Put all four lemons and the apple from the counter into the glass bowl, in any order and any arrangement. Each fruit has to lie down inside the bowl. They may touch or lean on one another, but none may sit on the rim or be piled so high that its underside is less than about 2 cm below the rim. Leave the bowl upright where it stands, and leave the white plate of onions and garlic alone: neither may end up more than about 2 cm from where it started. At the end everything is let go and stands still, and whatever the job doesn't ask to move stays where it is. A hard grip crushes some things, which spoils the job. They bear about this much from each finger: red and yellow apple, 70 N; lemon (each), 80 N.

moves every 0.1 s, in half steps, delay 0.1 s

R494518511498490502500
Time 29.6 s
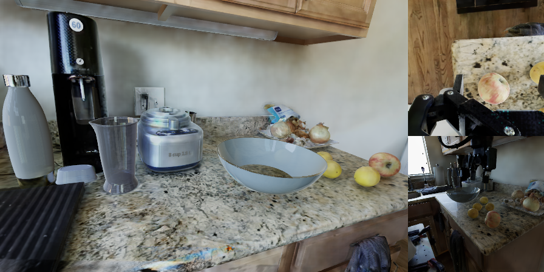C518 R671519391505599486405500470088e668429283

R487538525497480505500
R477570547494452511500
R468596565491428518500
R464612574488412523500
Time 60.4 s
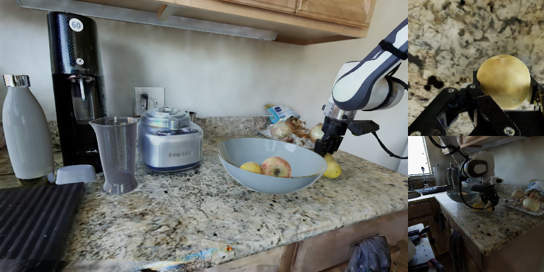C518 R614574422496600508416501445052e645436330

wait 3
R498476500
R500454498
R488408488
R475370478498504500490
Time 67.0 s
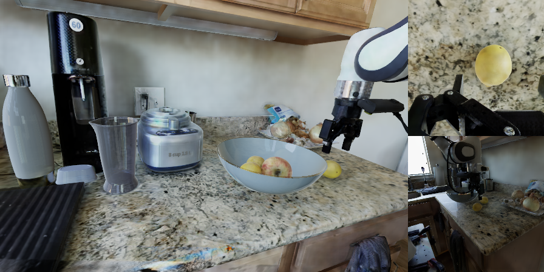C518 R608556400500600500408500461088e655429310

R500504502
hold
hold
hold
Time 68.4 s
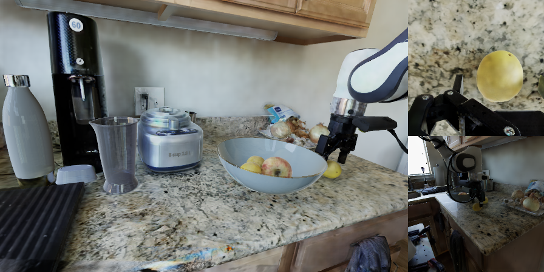C518 R608569401500600500408500460088e650431317

R500520500
R498504500
hold
hold
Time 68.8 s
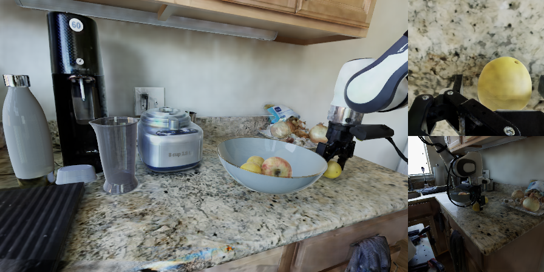C518 R608574401500600500408500460088e648432321

hold
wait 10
R502500498500500500460
R502500498500500500460
R502500498500500500460
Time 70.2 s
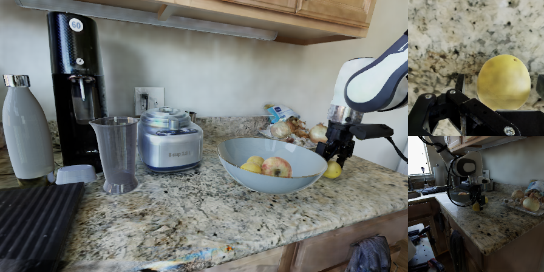C518 R608574401500600500408500460080e648432320

R502500498500500500460
R502500498500500500460
R502500498500500500460
R501502496500500498460
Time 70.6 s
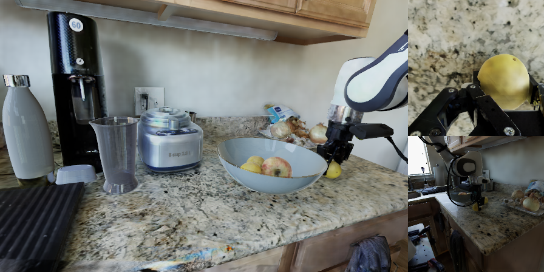C518 R608573401500600500408500460052e648432320

R501502496500500498460
R502502498500500498460
R502502498
R502502498
R502502498
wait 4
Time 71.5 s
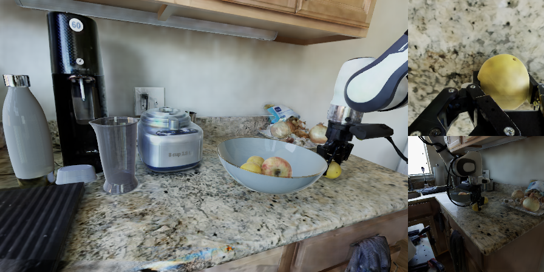C518 R608573401500600500408500460052e648432320

hold
hold
hold
R502478500
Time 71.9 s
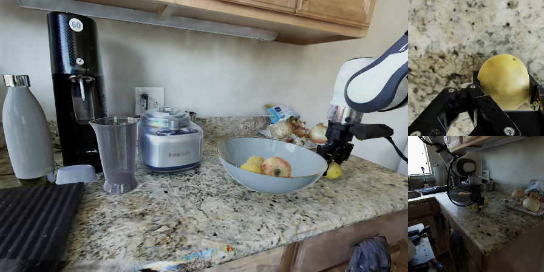C518 R608574401500600500408500460052e648432320

R502458502
R498412500500502502490
R493370503
R471340498503510504490
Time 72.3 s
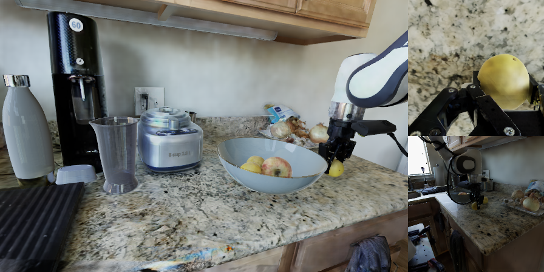C518 R609569399501600499408501460052e650431317

R451326487503516504490
R416346466505522503490
R386372451504526501490
R364418439502530502490
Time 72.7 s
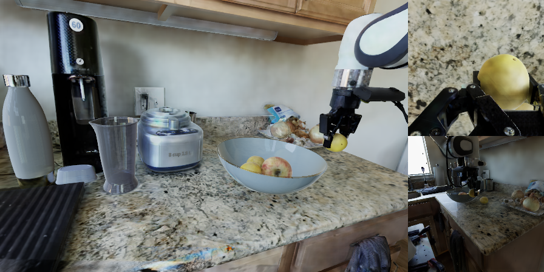C518 R602546396500600499405500469052e657428305

R351452435502532500490
R345478435500536502490
R339490436498536502490
R335498437496536503490
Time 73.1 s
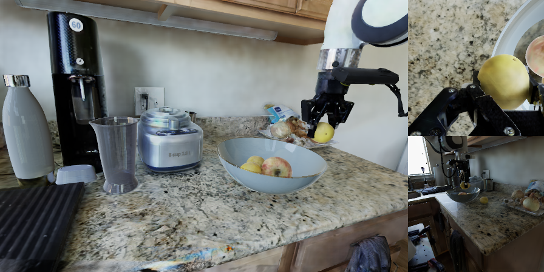C518 R582538384501600501401501485052e656428301

R331502437496536503490
R336530440494532503490
R343556445494530503490
R373596464494524503490
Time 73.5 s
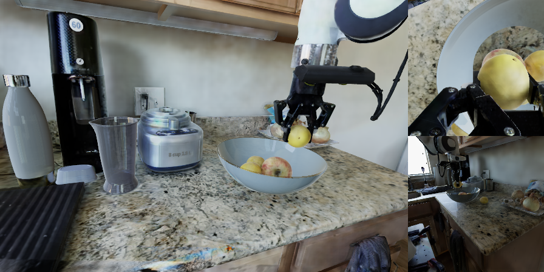C518 R560540372502600502400502502052e649429305

R399626483497518505490
R431626501499510504490
R453614511499504504490
R464584513499502506490
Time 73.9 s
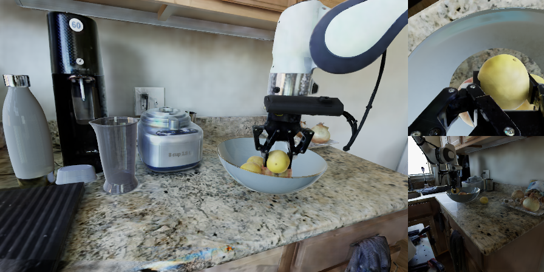C518 R550556367503600500401503511052e638432313

R468558512500500508490
R474532513502500508490
R478518514501500506490
R482514514501500506520
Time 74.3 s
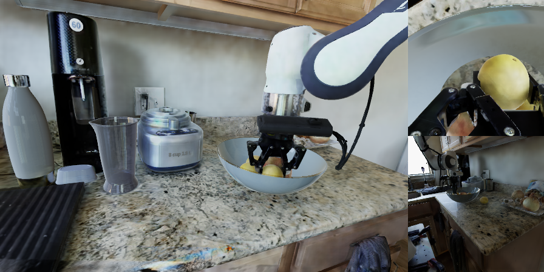C518 R548565367502600499401502511052e633435317

R482512512501500506520
R482512512501500506520
R482510512501500506512
R482508512
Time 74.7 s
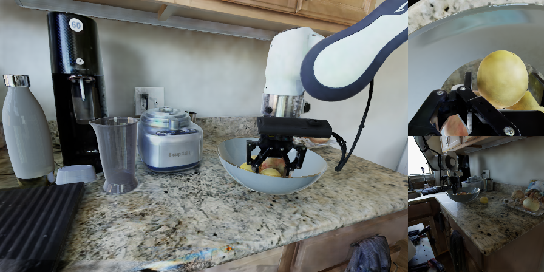C518 R548565367502600499401502511070e633435318

R486508511
R489504508
R491502504
R494498501
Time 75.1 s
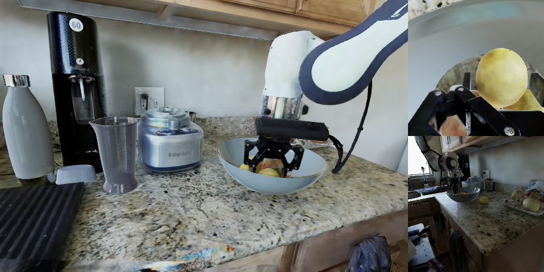C518 R546566368500600500401500512072e632436319

R496498499
hold
hold
hold
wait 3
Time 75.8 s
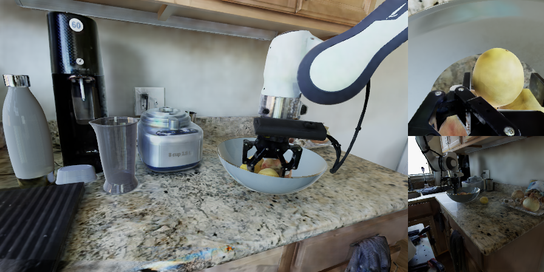C518 R545566368500600500401500512072e632436319

hold
R502478500502500500500
R502458500504500501500
R513418516509492504500
R528384531512482508500
R555378561517456515517
R575388583518434519517
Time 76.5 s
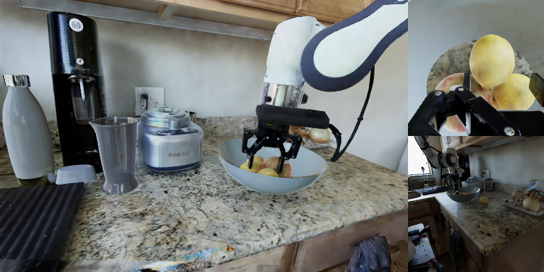C518 R544557373495600504400495504073e636434316

R591422588520420520514
R588452587521416522500
R568478556518436517500
R558490548518438517500
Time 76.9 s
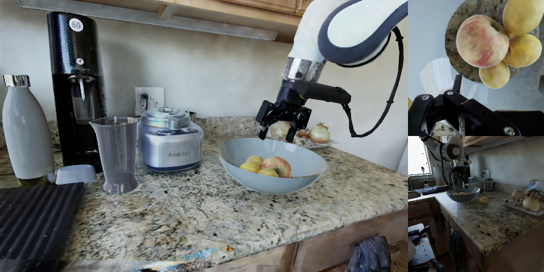C518 R555545388483598509407487466089e645430311

R536494526512454512500
R539494535515446513500
R532492526512458510500
R541492541512448512500
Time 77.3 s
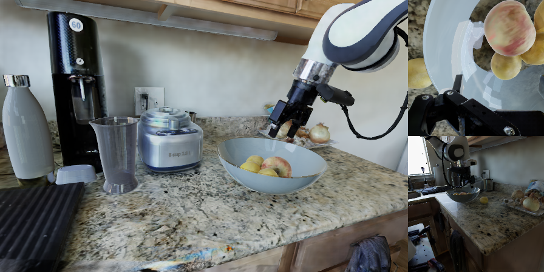C518 R560545395475596509421485441089e647430310

R534492530510460510500
R539494543511448512500
R531496533508458509500
R538496548506444511500
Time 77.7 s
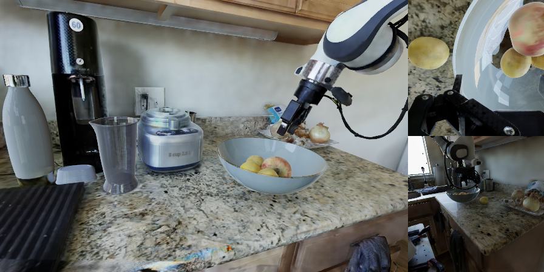C518 R566544401468594507438485423089e648430312

R543496563504430511500
R549502584503416516500
R554510601504410520500
R551544602507412523500
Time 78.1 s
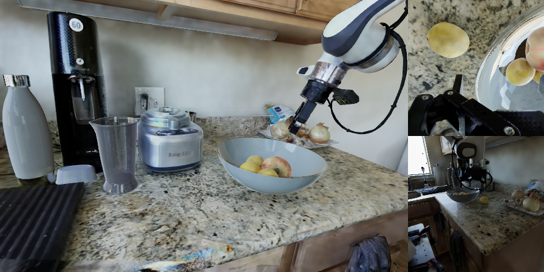C518 R574544409462592497471485406089e648431317

R541574596507414525500
R523586575506432521500
R509584555503448518500
R494554534502470512500
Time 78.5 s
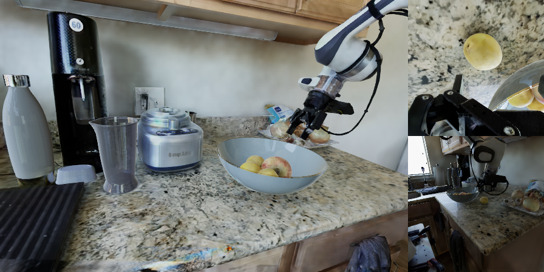C518 R583553422456588484512488401089e644437331

R485522519502484508500
R483498509501492506500
R486486503501496504500
R490484500
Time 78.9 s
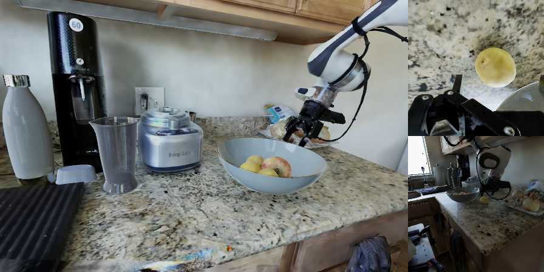C518 R583560425456587480522489403089e641442339

R491488498
R495492497
R497494496
R500496498
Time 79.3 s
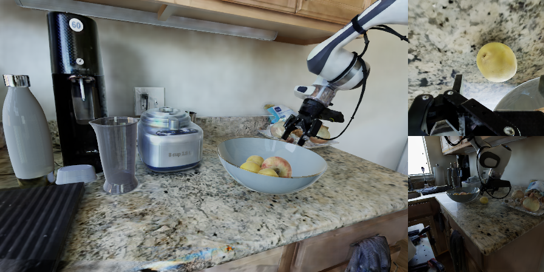C518 R582558425455587480522489403089e641442339

hold
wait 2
R497520493505490503500
R493542487511478506500
R480570481511478506500
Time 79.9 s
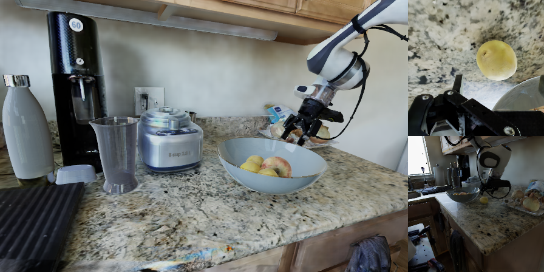C518 R581558425454586480525491404089e641442339

R469592479509484502500
R467590486508492500500
R470580492506496499500
R483554497
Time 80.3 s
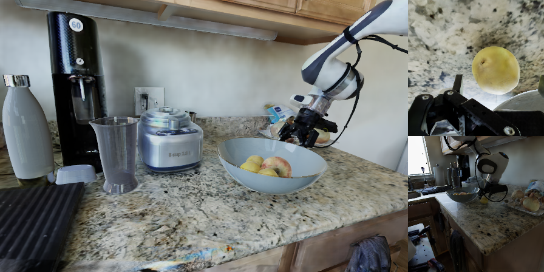C518 R577568421453586478534494406089e639444341

R494532503
R500518508
R500512510
R500512510
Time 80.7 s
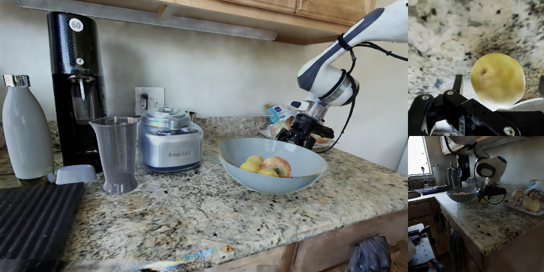C518 R575572420454586478535494406089e637446343

R501512506
R500510502
R502508500
R502504500
